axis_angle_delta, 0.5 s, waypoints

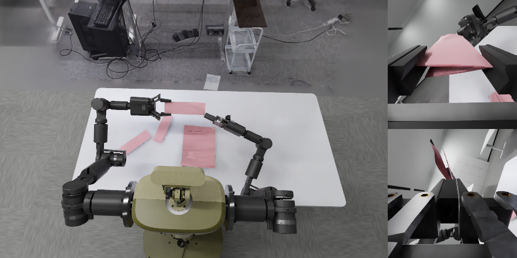R 474 -109 352, 35 92 17, 32 5 -95, 0. L 503 88 372, 0 -100 0, -71 0 -71, 58. Camera -142 -41 1379, 46 0 -89, 4 -100 2

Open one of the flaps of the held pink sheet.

right position: 0.2 0.1 0.0; rotation: 0.20 0.97 0.10 21.5
left position: -0.3 -0.3 0.0; rotation: 0.11 0.04 -0.99 0.5; gripper: 5.5
